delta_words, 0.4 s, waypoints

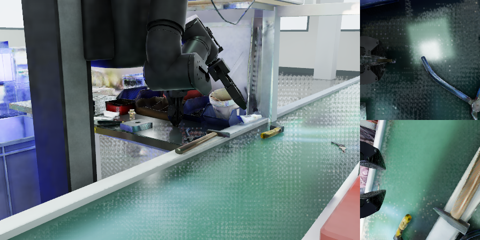R 203 214 1084, 59 81 -5, 13 -3 99, 38. L -16 351 1383, 0 100 0, -77 0 -64, 5. Camera 364, 0 24 97, 100 0 0

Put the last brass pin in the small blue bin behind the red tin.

R right 0 tipaway 1 open 1 L left 2 up 2 tipaway 0 close 5
